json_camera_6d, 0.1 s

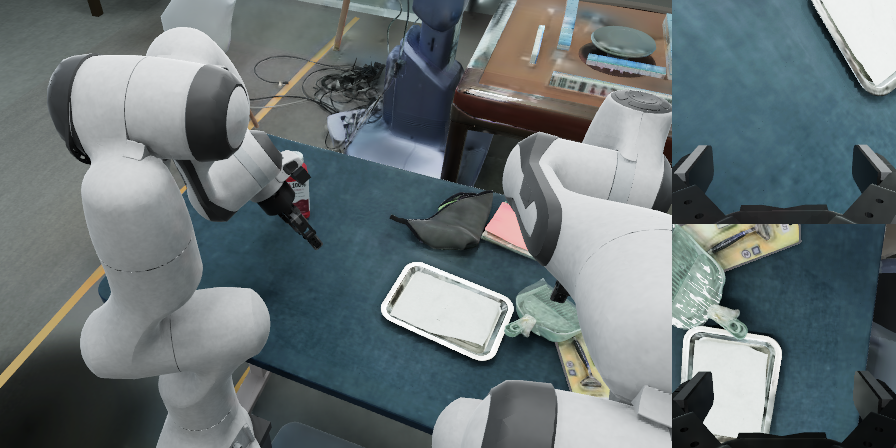R 359 84 891, -1 70 71, -35 67 -66, 85. L -58 29 1218, 52 67 53, 42 34 -84, 85. Camera 1012, 0 -71 -71
{"right": {"position": [0.359, 0.084, 0.891], "rotation": [0.938, 0.250, -0.238, -0.345, 0.669, -0.658], "gripper": 0.085}, "left": {"position": [-0.058, 0.029, 1.218], "rotation": [0.741, -0.663, 0.107, 0.424, 0.339, -0.840], "gripper": 0.085}}

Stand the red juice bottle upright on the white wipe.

{"right": {"position": [0.359, 0.084, 0.891], "rotation": [0.938, 0.250, -0.238, -0.345, 0.669, -0.658], "gripper": 0.085}, "left": {"position": [-0.087, 0.008, 1.247], "rotation": [0.679, -0.733, -0.043, 0.378, 0.400, -0.835], "gripper": 0.085}}
